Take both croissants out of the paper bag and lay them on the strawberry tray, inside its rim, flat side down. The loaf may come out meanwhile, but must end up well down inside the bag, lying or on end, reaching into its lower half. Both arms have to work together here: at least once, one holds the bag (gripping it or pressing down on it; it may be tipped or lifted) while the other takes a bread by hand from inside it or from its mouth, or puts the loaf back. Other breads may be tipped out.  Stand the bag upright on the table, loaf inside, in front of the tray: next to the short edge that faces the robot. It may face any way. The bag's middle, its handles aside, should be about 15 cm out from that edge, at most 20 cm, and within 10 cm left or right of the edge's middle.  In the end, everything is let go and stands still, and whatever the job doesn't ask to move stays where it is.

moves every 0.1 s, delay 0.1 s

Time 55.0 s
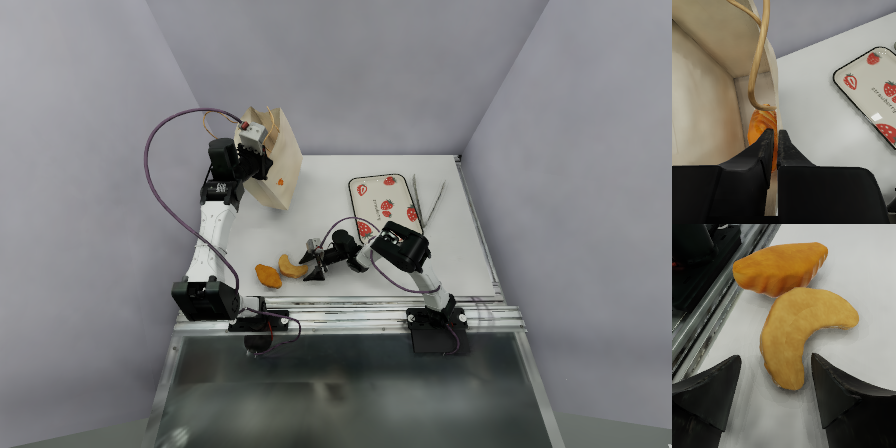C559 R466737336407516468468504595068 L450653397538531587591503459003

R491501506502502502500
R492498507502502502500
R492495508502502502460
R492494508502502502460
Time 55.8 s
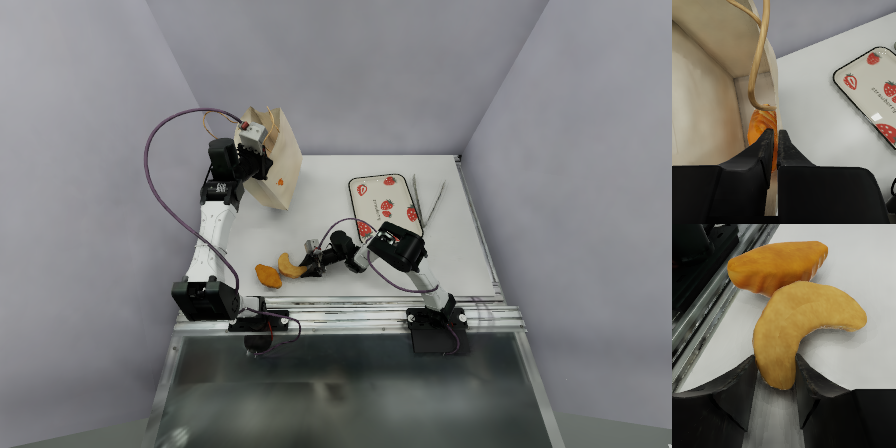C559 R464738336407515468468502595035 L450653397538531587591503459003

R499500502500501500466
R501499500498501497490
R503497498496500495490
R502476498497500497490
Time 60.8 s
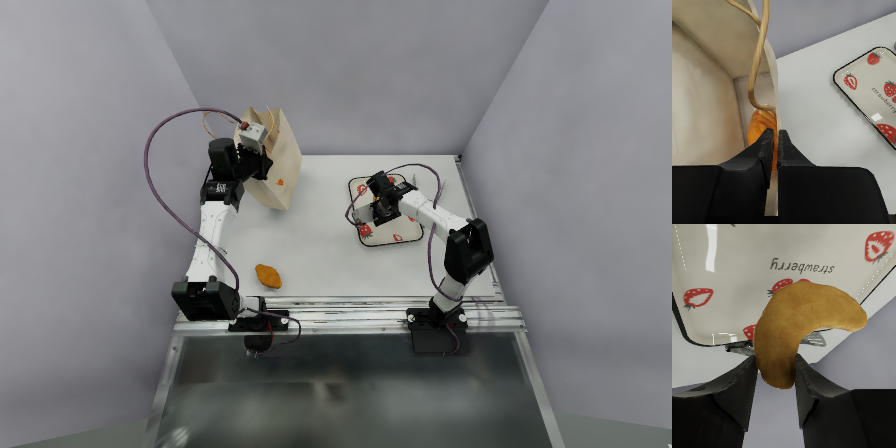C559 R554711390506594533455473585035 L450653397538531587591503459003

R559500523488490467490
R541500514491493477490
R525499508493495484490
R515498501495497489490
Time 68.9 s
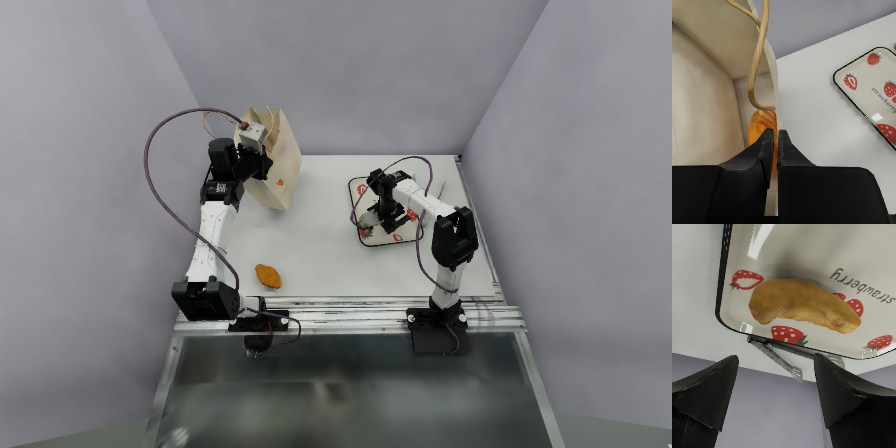C559 R559716385514599502447506585075 L450653398538531587591503459003

R510505519490516526510
R504508514491515527500
R501512510492513528500
R499513509493513528500
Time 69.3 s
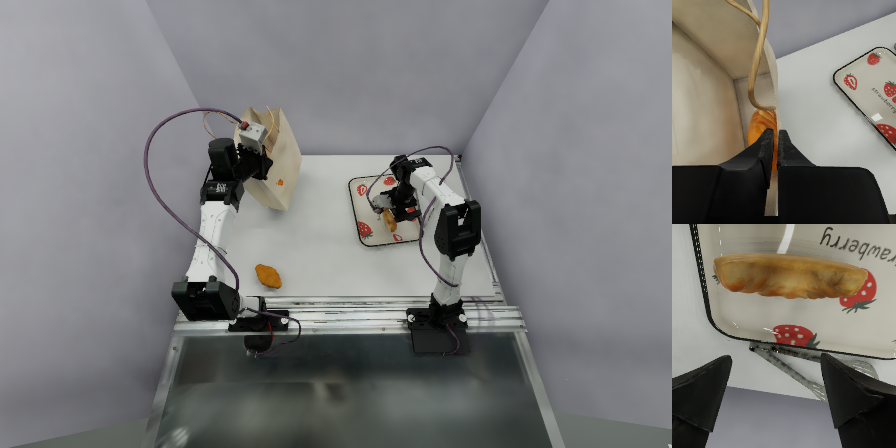C559 R568719391494600493464504593086 L450653398538531587591503459003

R498516509495513525500
R497520509497512521500
R485522503497508516500
R474524497496506512500
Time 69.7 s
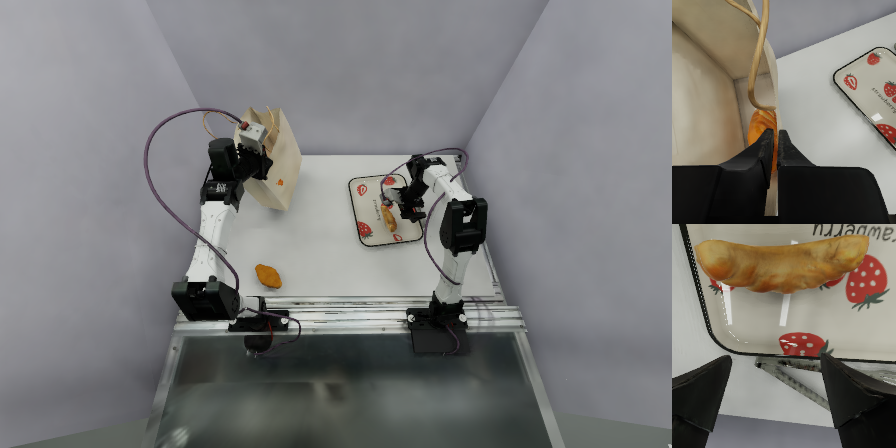C559 R572723392476597489476505597086 L450653398538531587591503459003

R465519496497504509500
R461512496499502507500
R458506497500501507500
R459503497500501507500
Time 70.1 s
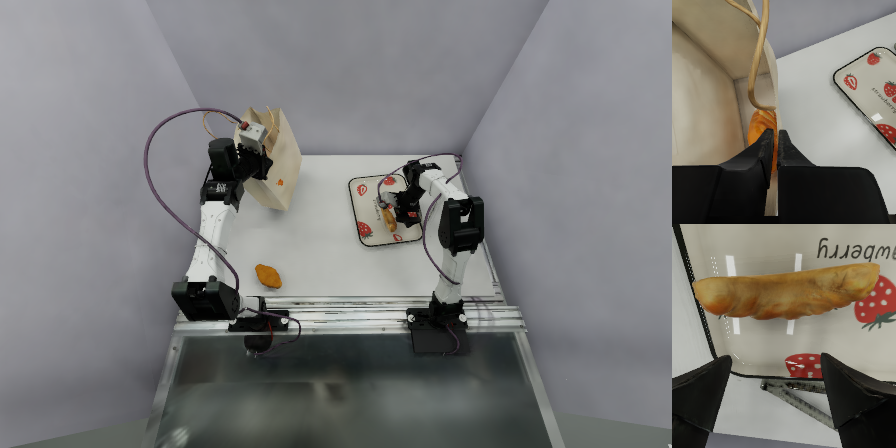C559 R566729390473595487479507598086 L450653398538531587591503459003

R462501498500502506500
R463500498500502506500
R462500496499502506500
R461500494499502507500
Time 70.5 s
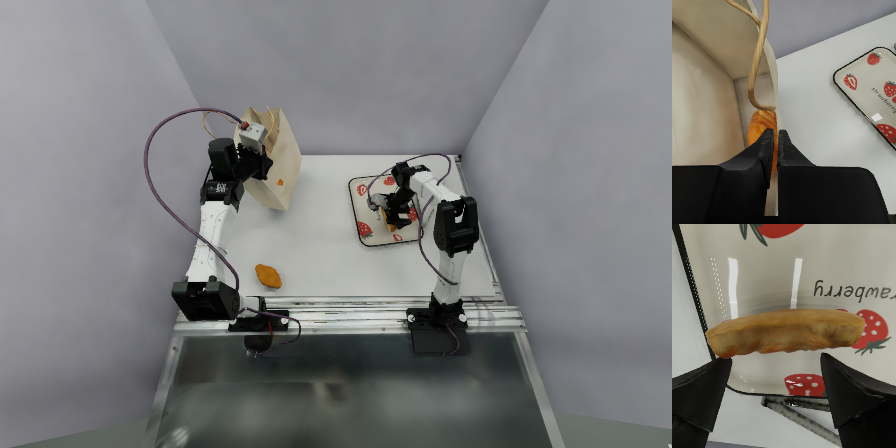C559 R558729388473595487479507598086 L450653398538531587591503459003

R461496490496502509500
R460493487495502511500
R463479491496502514500
R466466497497503517500
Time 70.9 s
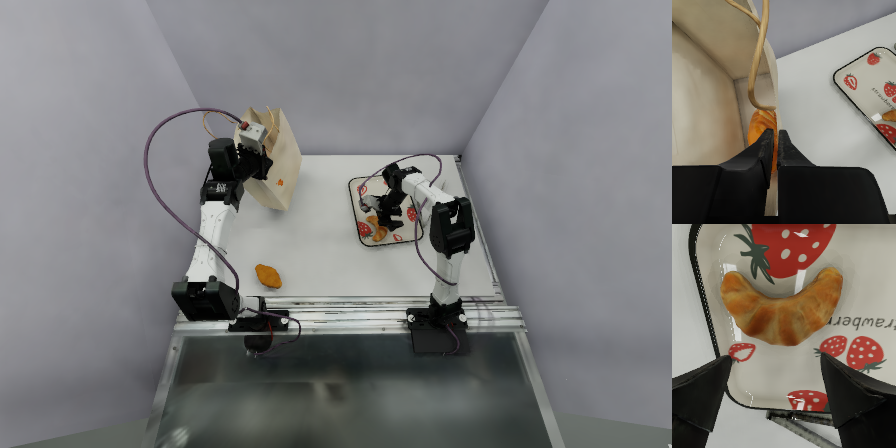C559 R550729385470594485479509597086 L450653398538531587591503459003

R472461503500503516500
R476460506502503515500
R482471502501502512500
R486477499500501510500
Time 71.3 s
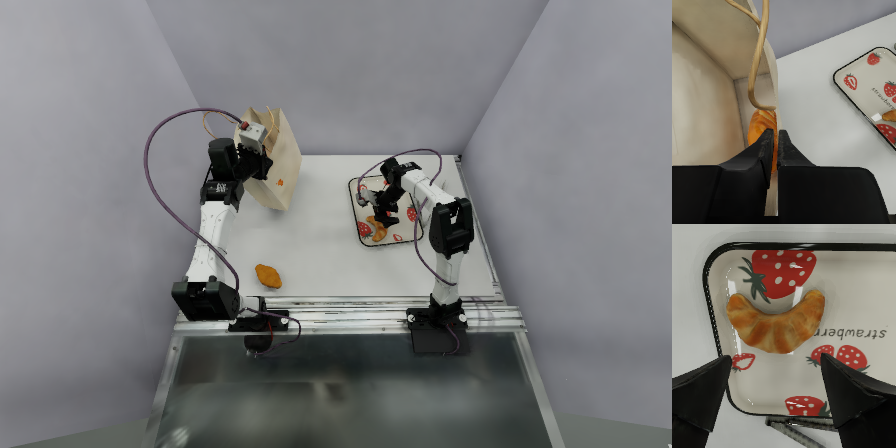C559 R545723387462592486481507598086 L450653398538531587591503459003

R487479500501501509500
R487479501502501508500
R487480502502500508500
R487480502502500508500
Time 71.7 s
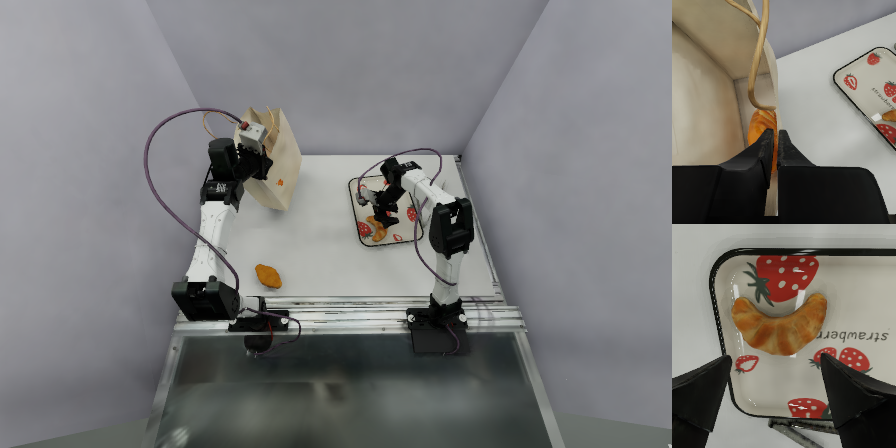C559 R544723386461591485481508598086 L450653398538531587591503459003

R489481502502500507500
R492486501502500505500
R496492499501500503500
R498498499
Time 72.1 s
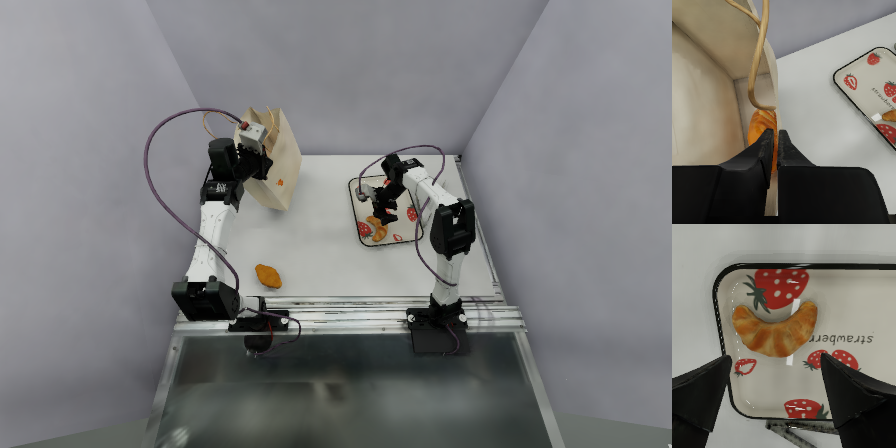C559 R541718387455588487481505598086 L450653398538531587591503459003

R500502500
R501504500
R501504501
R501504500
R501504500
R501504501
R501504501
R501503500
R501503500
R501503500
R501503500
R501503500
R501503500
R501503500
R501503500
R492500513506505499500
R484497526513510499500
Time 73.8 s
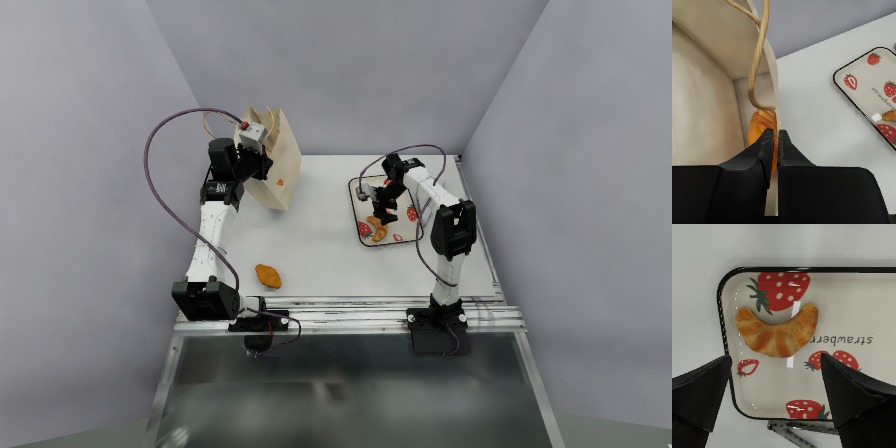C559 R541717386454588487481505598086 L450653398538531587591503459003

R465489534521513500500
R447480535526513501500
R427467530530513506500
R415455527533515511500
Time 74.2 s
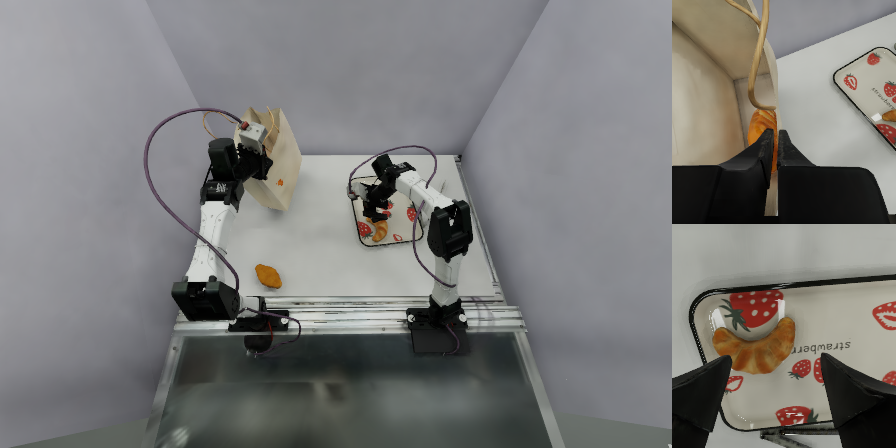C559 R531719392456590502489493599086 L450653398538531587591503459003

R412449519532517516500
R411447514530518521500
R415448507526519525500
R417449502524520529500
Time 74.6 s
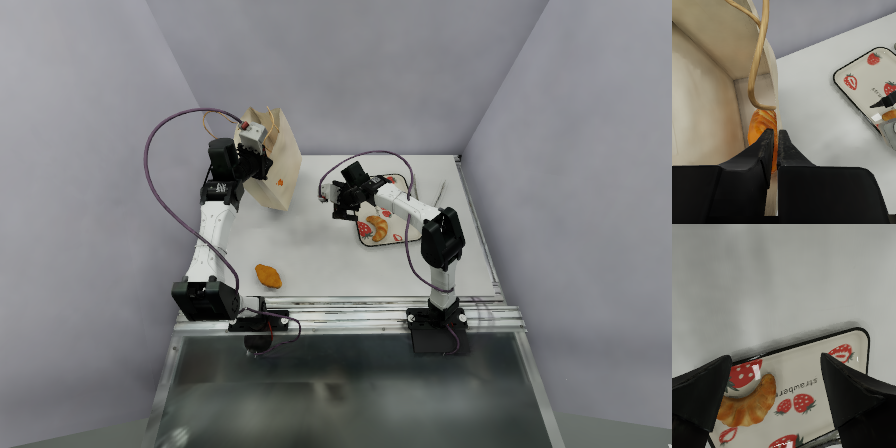C559 R504712392449582527499468595086 L450653398538531587591503459003

R418451492520519533500
R418452484517519536500
R420457473513517538500
R423463465509516539500
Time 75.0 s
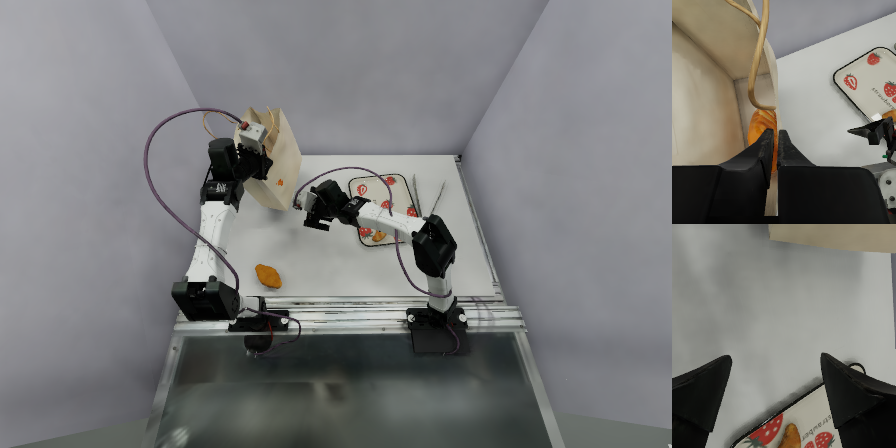C559 R479708384438565543517457589086 L450653398538531587591503459003

R431472461505515540500
R438479459502515540500
R446490454498514540500
R451499449495514540500
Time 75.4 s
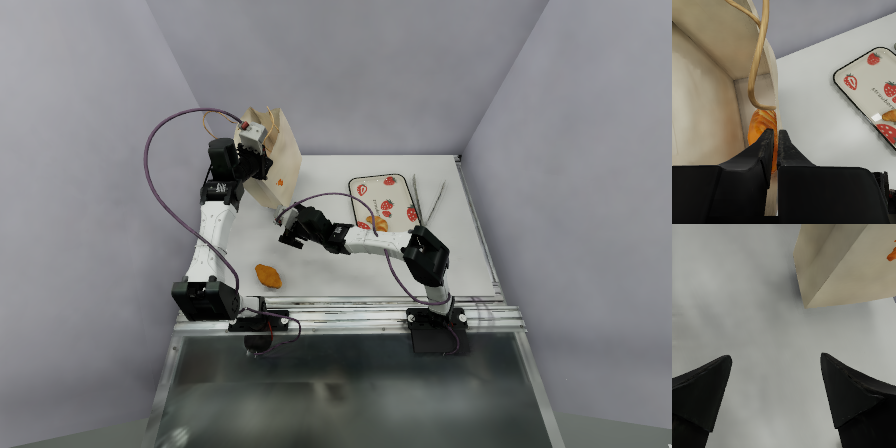C559 R459706367425544550536463586086 L450653398538531587591503459003

R460509440492512537500
R466512435490510536500
R476514437490508531500
R483515443490506527500
